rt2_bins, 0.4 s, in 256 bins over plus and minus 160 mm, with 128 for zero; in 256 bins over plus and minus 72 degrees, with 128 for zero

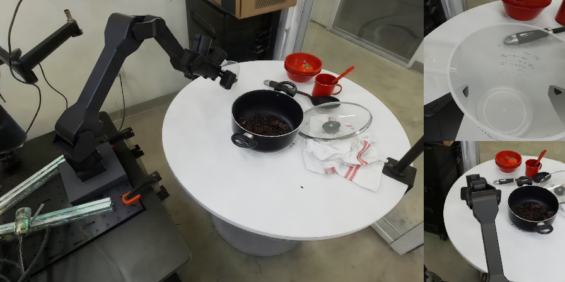R 584 168 112, 84 -1 -55, 1 -100 3, 70. Camera 67 -490 652, 36 56 -74, 82 -57 -4

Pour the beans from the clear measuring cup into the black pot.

0 127 128 112 128 128 128 101
